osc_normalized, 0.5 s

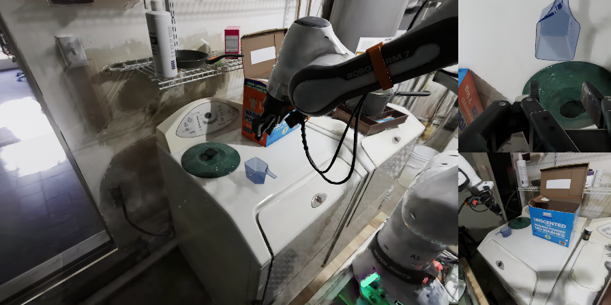R 435 77 197, 32 -5 -94, -6 100 -7, 43. Camera 6 534 562, 65 -49 -58, -59 -81 1

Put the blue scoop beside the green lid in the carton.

[-0.031, 0.138, -0.240, -0.011, -0.031, -0.016, 0.10]
